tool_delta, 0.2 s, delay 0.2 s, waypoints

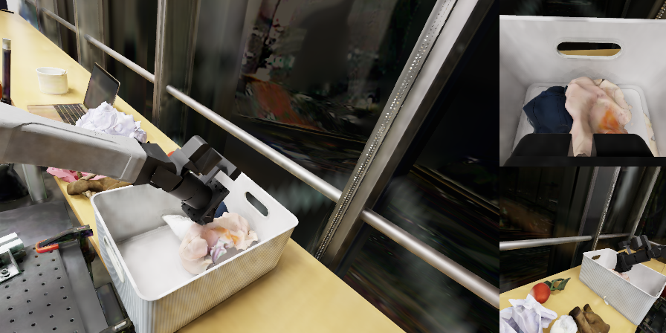R 0 459 495, 55 69 48, 67 -1 -75, 0. Camera 560, 11 49 87, 97 -22 0

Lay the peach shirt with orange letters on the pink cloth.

R485498512501497502500
